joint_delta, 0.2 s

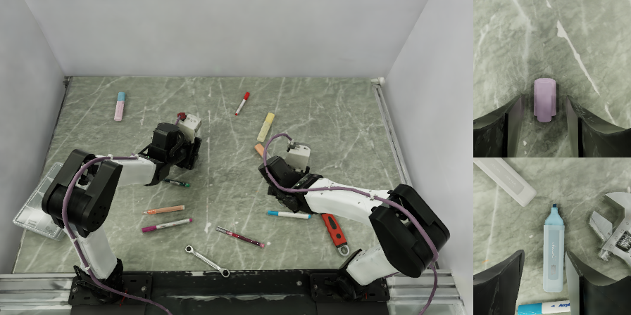R joints 42 85 40 -15 35 45, 278 -159 42, 69 -16 -71, -23 -97 -1, 44. L joints -23 103 47 19 3 3, 401 126 30, 71 -37 -59, -46 -89 -1, 44. Camera -180 15 950, 52 -3 -85, -2 -100 3

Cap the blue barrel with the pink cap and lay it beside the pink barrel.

R499526470536505509499 L501518494526501502501
